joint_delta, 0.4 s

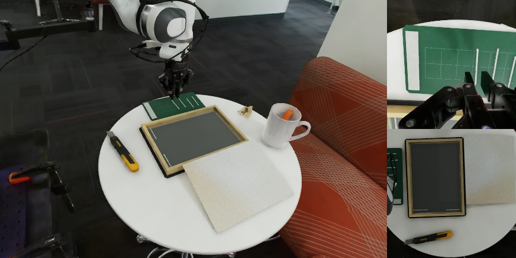R joints 18 44 6 -96 -7 139 111, 614 275 52, -2 0 -100, 99 10 -2, 18. Camera 326 -390 551, 37 64 -67, 90 -43 9

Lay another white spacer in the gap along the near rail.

R506515492505494520509499
